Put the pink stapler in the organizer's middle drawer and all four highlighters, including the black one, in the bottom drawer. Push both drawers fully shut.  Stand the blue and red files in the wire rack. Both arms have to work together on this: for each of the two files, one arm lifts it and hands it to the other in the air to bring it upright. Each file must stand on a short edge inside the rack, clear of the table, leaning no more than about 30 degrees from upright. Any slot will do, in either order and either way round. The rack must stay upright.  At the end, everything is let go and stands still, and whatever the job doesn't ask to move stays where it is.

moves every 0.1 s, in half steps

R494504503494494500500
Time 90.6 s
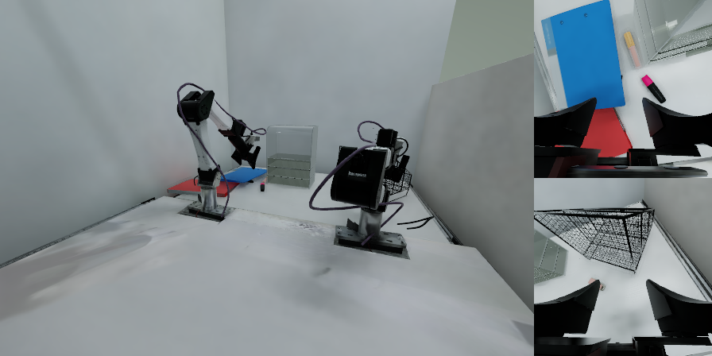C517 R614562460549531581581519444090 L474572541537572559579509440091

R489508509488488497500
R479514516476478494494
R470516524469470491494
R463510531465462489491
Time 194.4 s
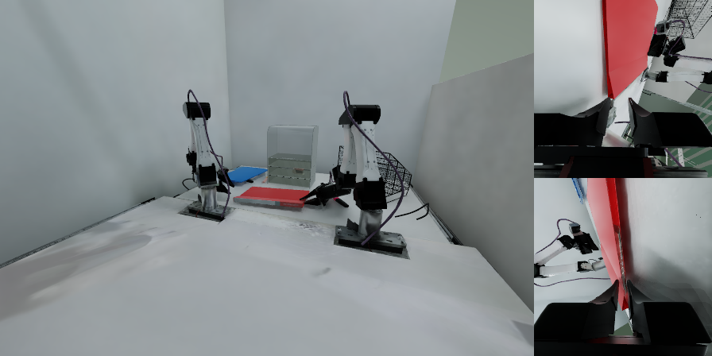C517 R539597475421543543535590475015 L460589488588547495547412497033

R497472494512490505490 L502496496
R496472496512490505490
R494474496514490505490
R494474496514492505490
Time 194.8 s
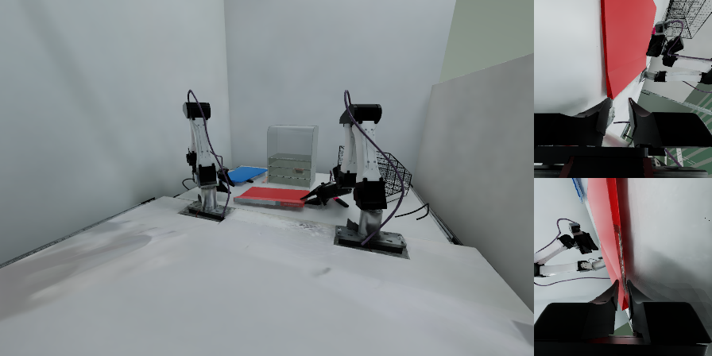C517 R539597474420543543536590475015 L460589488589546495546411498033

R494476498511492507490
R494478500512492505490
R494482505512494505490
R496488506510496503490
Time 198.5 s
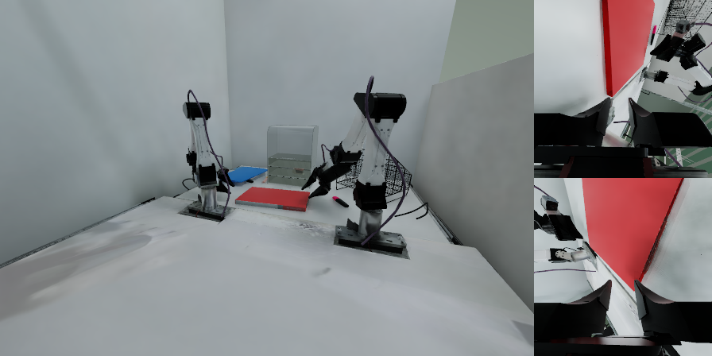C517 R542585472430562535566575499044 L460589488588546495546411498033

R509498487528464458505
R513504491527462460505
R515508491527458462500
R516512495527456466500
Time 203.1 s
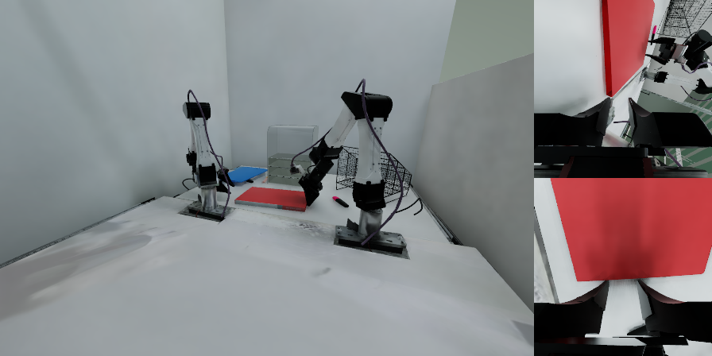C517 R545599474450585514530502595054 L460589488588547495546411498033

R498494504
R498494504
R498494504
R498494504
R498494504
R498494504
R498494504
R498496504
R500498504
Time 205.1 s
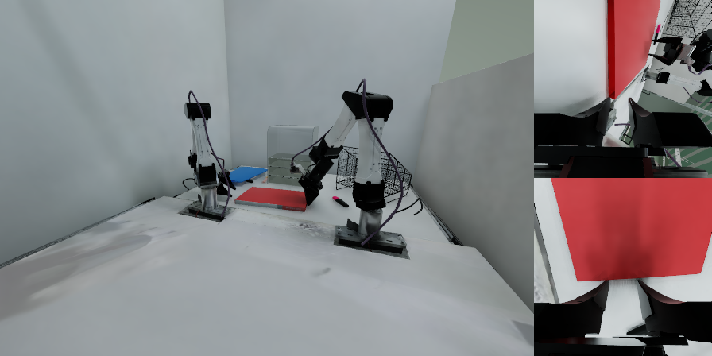C517 R545598474450585514530501595054 L462592486588548494548412499033

L513512507502494498500
L513510507502494496500
L511512507502494496500
L511514509502494496500
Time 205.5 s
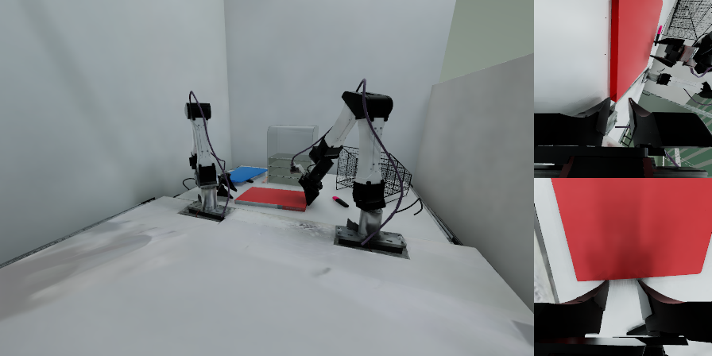C517 R545598474450585514530501595054 L463594486588548495548412500033

L509512507502494496500
L509512509504496496500
L507514511504496496500
L505512510504496496500
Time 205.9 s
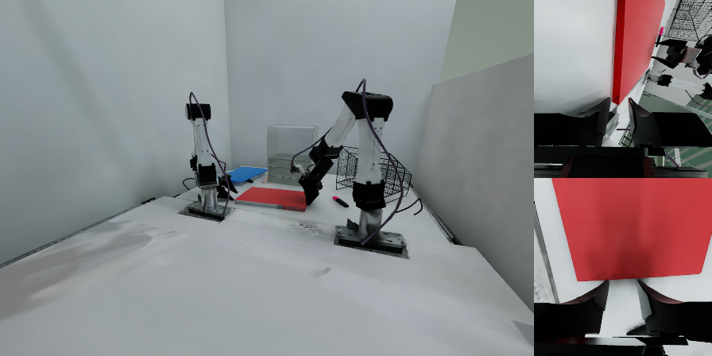C517 R545598474449585514530502595054 L464596486588548496548412500033

L505514508
L505514508
L505512508
L505514508
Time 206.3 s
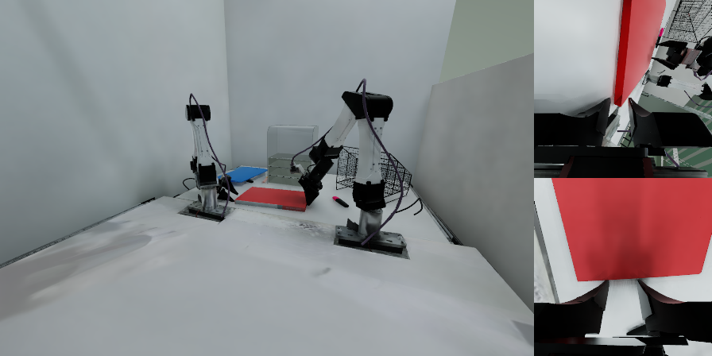C517 R545598474449585514530502595054 L464598486588547496547412502033

L503520508
L501522508506500500500
L500500500500500500500
L500500500500500500500
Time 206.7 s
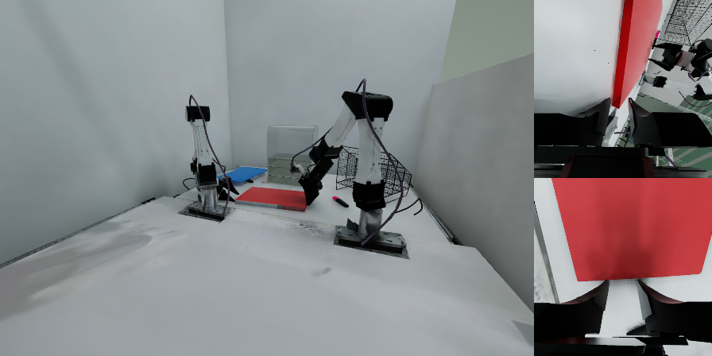C517 R545598474449585514530502595054 L465598486590544497544410506033

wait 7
L498498502508502503500
L498496502512504505500
L510494503514504505500
L524494504514504505500
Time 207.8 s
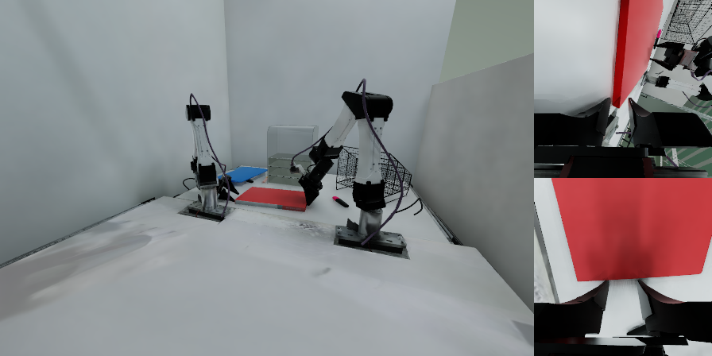C517 R545598474449585514530502595054 L466597485589546497546411501033

L536496503508502503500
L542496507
L539486517501492486500
R494496501 L537476517502490472500
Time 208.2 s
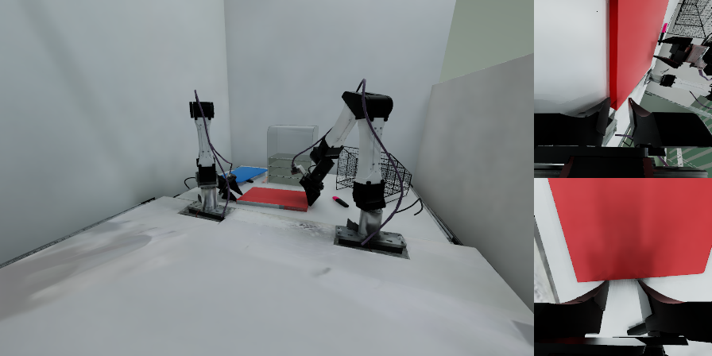C517 R547598473451586514531502595054 L470597484586550494550413498033

R488496505 L533462517503490458500
R490496503 L527450514500492452500
R494498503 L527442516504494454500
R496498504 L526434520505492458500
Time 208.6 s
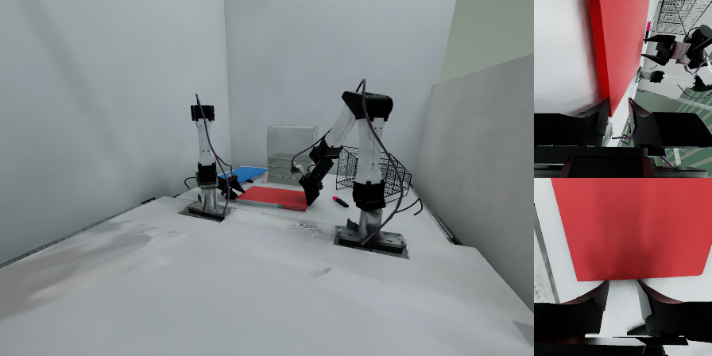C517 R545598474450585514530502595054 L473595484593536493536407499033

R498498502 L531428517505490462500
L531428515501490464500
L525442514500492472500
L517458517500490480500
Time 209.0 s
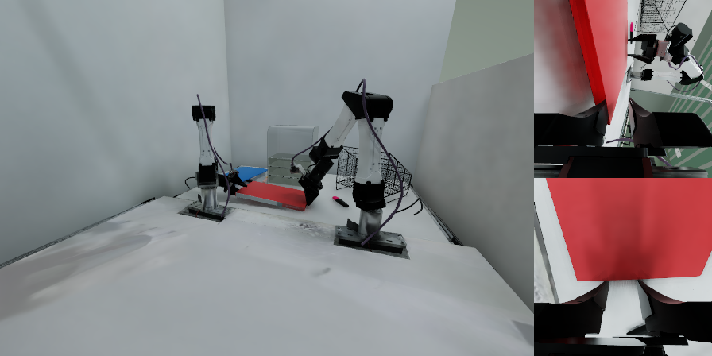C517 R545598474449585514530502595054 L477587484597523494523403498034

L508472519499490486500
L506478519501492490500
L505482516501492492500
L505484516501494492500
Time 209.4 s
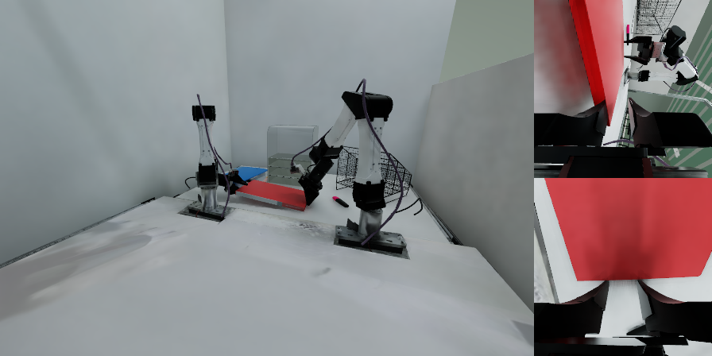C517 R545598474449585514530502595054 L477586484598521495521402499034

L505486514501494492500
L503490512502496494500
L501494506
hold
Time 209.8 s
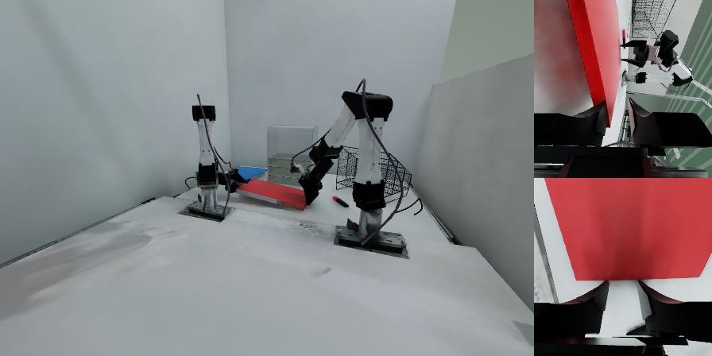C517 R545598474449585515530501595054 L478584486598518498518402499034

hold
hold
hold
hold
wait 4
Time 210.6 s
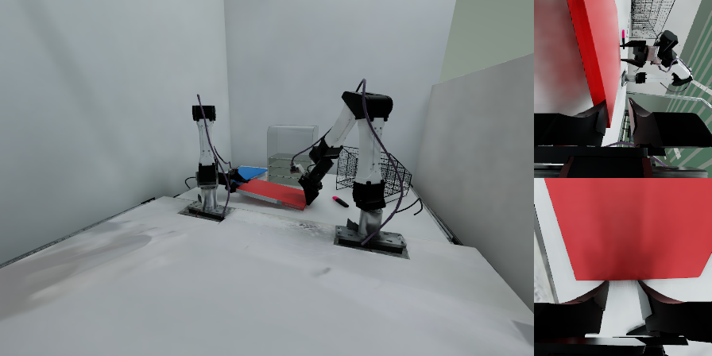C517 R545598474449585515530501595054 L478584486598517498517402498034

R512480495 L500502498498500502467
R523458492 L500502498500500502467
R529430490498502502500 L500502498500502502479
R531412493497506508500
